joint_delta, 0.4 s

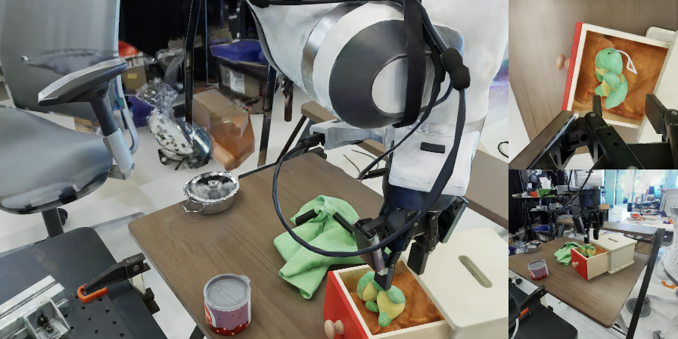R joints -18 21 3 -119 -3 141 84, 572 -149 145, 0 0 -100, 99 -10 0, 47. Camera 205 -400 553, 46 71 -54, 84 -54 0

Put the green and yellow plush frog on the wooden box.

R500531498499498532498501
